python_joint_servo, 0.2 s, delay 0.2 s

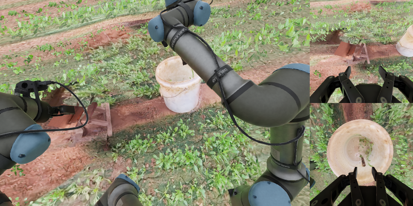R joints -61 -118 -48 -110 83 -59, 653 -165 369, -1 -14 -99, 100 -3 0, 50. L joints -45 -54 -108 -86 71 41, 375 393 431, 51 1 -86, 1 -100 0, 88. Camera -6 8 909, 60 2 -80, -12 -99 -12
right.servo_j([-1.071, -2.054, -0.833, -1.924, 1.440, -1.035])
right.gripper.move(0.050)
left.servo_j([-0.787, -0.936, -1.892, -1.496, 1.241, 0.707])
left.gripper.move(0.088)

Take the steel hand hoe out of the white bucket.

right.servo_j([-1.049, -2.066, -0.894, -1.914, 1.349, -1.079])
right.gripper.move(0.041)
